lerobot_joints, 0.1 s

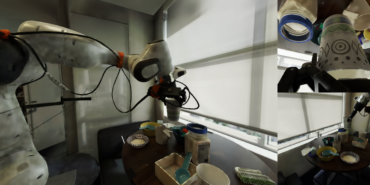R joints 31 -11 -36 -111 15 131 -38, 632 -30 288, 51 26 -82, -44 90 0, 82. Camera 213 -458 400, 44 90 -6, 90 -44 -2
{"j1.pos": 30.6, "j2.pos": -10.9, "j3.pos": -35.7, "j4.pos": -111.0, "j5.pos": 14.8, "j6.pos": 131.3, "j7.pos": -38.1, "grip.pos": 93}

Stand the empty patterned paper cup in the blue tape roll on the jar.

{"j1.pos": 30.5, "j2.pos": -8.4, "j3.pos": -36.9, "j4.pos": -108.1, "j5.pos": 16.2, "j6.pos": 130.0, "j7.pos": -39.3, "grip.pos": 93}
